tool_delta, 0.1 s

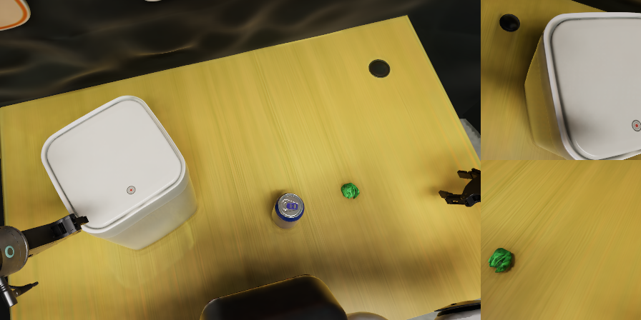R 487 867 251, -36 84 41, 73 -2 69, 64. L -252 597 104, 15 93 34, 87 -29 40, 0. Camera 977, 0 94 34, 100 0 0

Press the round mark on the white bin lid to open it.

L503521499500499500500
